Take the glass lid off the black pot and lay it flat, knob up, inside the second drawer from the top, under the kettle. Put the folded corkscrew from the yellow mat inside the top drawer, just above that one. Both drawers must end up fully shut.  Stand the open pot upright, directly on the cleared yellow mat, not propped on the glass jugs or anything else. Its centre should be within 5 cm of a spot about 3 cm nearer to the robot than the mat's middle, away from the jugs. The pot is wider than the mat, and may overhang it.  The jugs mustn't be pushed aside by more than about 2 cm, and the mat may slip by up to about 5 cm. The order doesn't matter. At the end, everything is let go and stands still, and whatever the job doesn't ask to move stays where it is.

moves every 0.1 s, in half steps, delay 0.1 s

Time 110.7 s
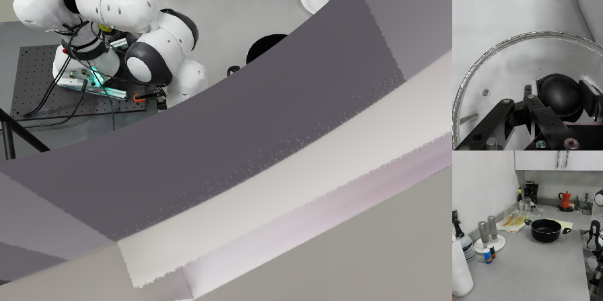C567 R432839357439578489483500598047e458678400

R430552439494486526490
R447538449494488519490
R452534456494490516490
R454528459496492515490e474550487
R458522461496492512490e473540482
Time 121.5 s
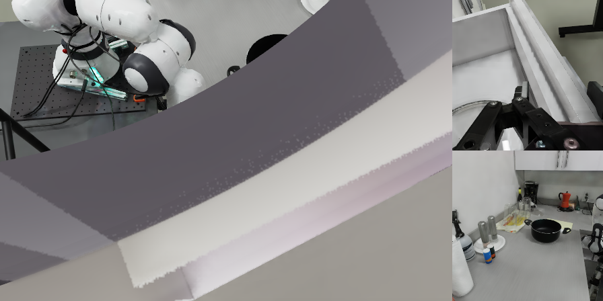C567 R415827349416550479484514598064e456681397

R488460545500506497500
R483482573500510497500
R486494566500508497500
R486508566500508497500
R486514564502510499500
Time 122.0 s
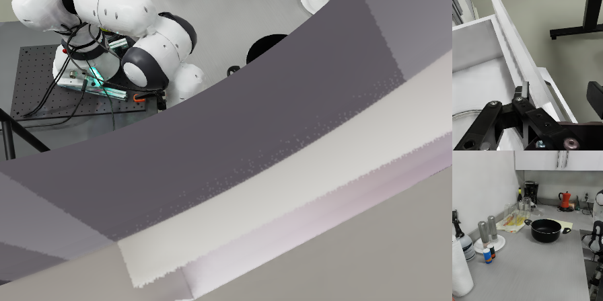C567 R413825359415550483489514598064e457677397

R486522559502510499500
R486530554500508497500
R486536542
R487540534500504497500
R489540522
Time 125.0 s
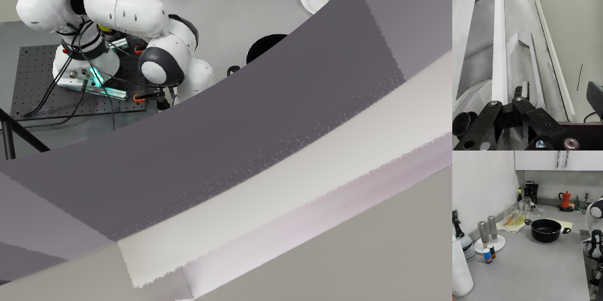C567 R432838341434550444471551581064e459691409

R559510424481472491500
R558506432483472493500
R554506442485474493500e490526500
R547506449488476494500e488522494
R543504453489480495500
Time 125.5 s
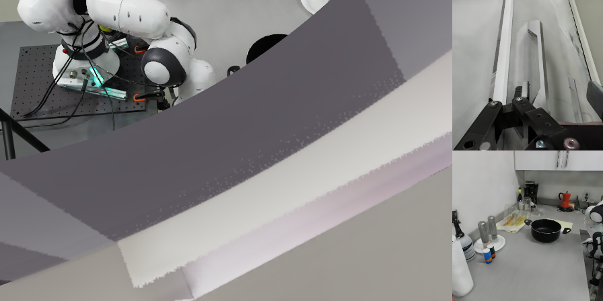C567 R439838332444547432464560571064e459696411

R536502455490484497500
R533500457492486499500
R531498461492486499500e487512482
R531498461492486499500e488508479
R531496461493486497500
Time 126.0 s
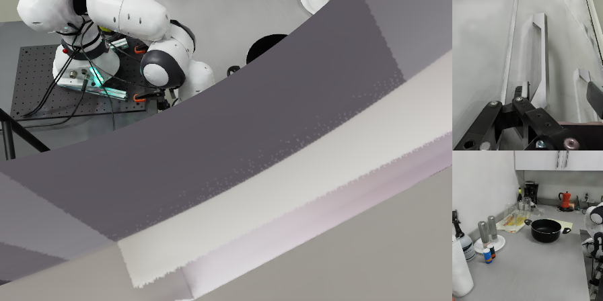C567 R442839329449546427461563567064e458697410

R531496461494488499500
R532494462494488499500
R532494462494488499500
R532494462494488499500e489504481
R532494462496488501500e489504481
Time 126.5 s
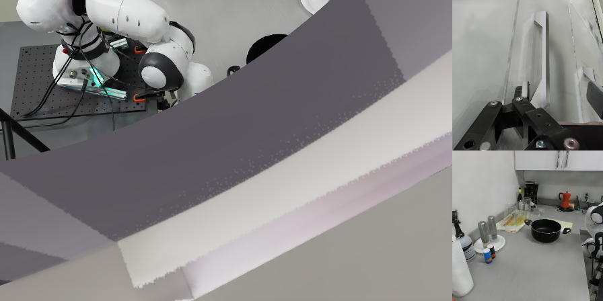C567 R443839329450545426461564566064e457697409

R532494462497490500500
R532492462497490500500
R532492462497490500500
R532490462497490500500
R532490462497490500500
R517494486496496498500
R501496509496504498500
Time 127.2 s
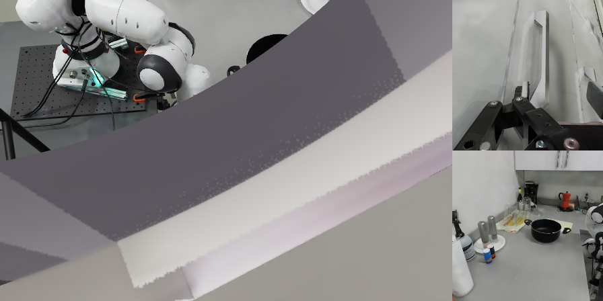C567 R443839329450545426461564566064e457697408

R485498530495510496500
R468500552496516498500
R452494563492528496500e502480486
R442486568488538494500e499474478
R439478563486546490500
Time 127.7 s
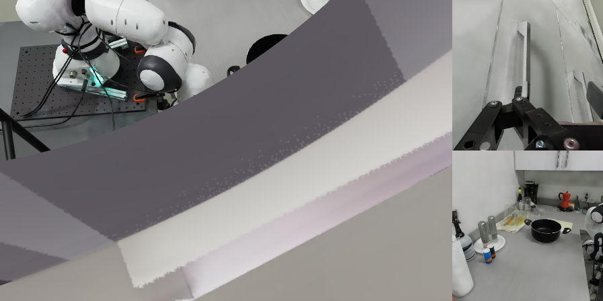C567 R438840337443543430471569566064e457697408

R440474554485552489500
R443470548484552487500
R445472546484552487500
R446472545483552490500
R446474548483552490500
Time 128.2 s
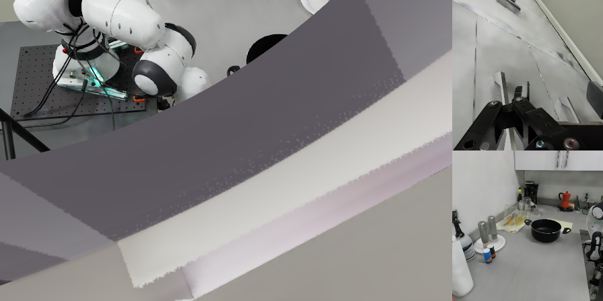C567 R428838346426541446498578562064e456694403

R449474546483552490500
R451474545482552488500
R454474545484552487500
R458472544482552485500
R462470544484552484500
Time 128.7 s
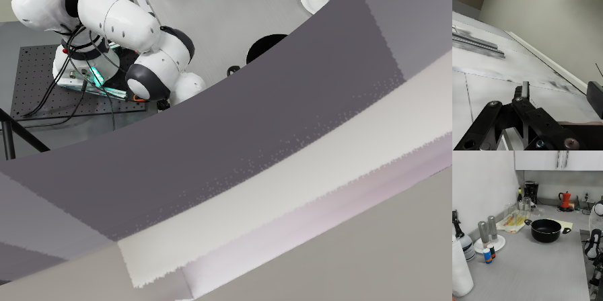C567 R419835353416543467524584549064e453691398

R468470545483552483500e480442448
R480470544485550479500
R487472544484548474500
R500470542485546469500
R512468541484544467500
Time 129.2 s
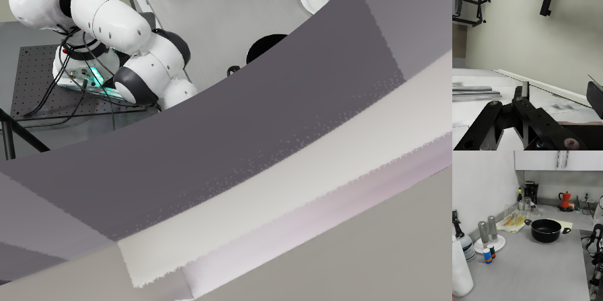C567 R416833359415552488547584527064e450682390

R534464537485538462500
R551460535486534459500
R570458529486524456500
R581458524487516458500
R572462518490510465500
